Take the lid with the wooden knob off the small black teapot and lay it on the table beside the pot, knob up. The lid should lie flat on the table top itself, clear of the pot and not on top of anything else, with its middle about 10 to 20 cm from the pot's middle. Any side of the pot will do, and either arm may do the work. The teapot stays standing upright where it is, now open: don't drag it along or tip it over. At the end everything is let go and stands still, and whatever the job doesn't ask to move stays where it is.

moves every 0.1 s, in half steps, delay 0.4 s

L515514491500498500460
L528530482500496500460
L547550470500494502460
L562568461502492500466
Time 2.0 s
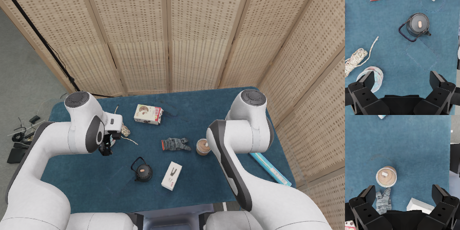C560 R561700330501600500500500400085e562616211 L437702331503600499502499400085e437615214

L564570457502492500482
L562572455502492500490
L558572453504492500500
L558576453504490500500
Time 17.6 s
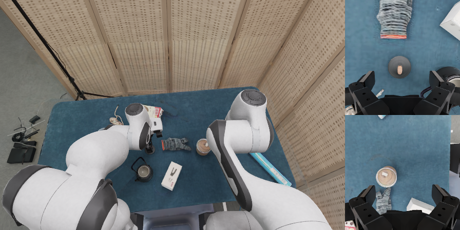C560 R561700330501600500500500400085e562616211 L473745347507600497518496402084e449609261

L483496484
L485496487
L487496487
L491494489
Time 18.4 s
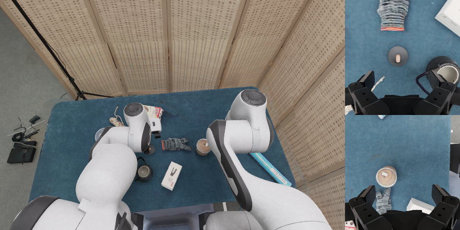C560 R561700330501600500500500400085e562616211 L469738344502600500517500401084e457610247

L498500500
hold
L504504502
L504504502
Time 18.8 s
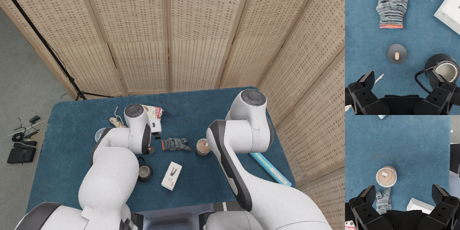C560 R561700330501600500500500400085e562616211 L469737343500600501517501401084e459610244

L504504502
L504504502
L504504502
L504504502
L504504502
L504504502
L504504502
L504504502
L504502502
L502502504
L502500504
L501498506
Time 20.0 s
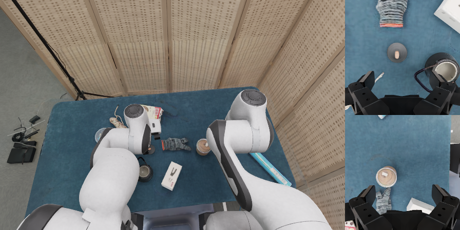C560 R561700330501600500500500400085e562616211 L468737343500600501517501401084e459610244

L501496506
L501496506
L500498504
hold
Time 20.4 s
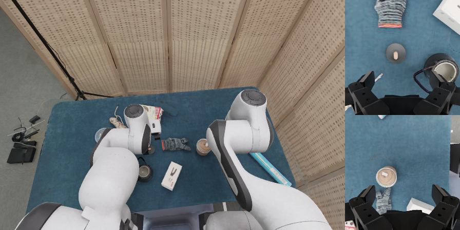C560 R561700330501600500500500400085e562616211 L469738343500600500517500401084e459610244

hold
hold
hold
hold
hold
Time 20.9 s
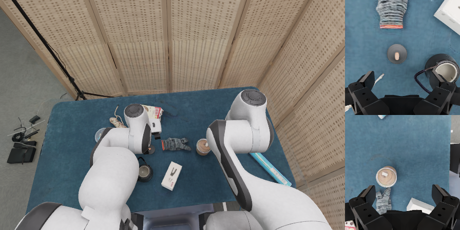C560 R561700330501600500500500400085e562616211 L469737343501600501517501401084e459610244

hold
hold
hold
hold
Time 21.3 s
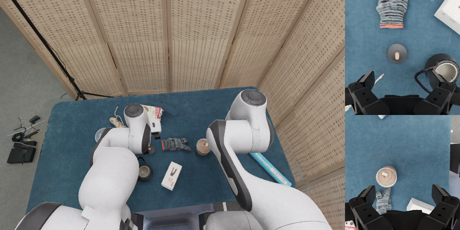C560 R561700330501600500500500400085e562616211 L469737343501600501517501401084e459610245

hold
hold
hold
hold
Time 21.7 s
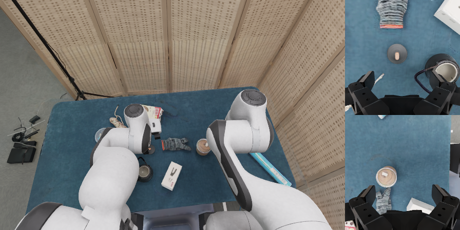C560 R561700330501600500500500400085e562616211 L469737343501600501517501401084e459610245

hold
hold
hold
hold
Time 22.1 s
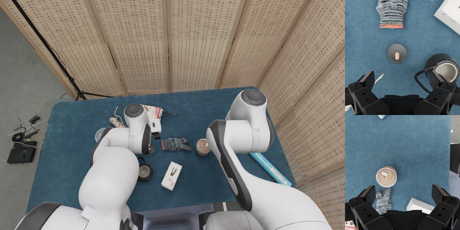C560 R561700330501600500500500400085e562616211 L469737343501600501517501401084e459610245

done
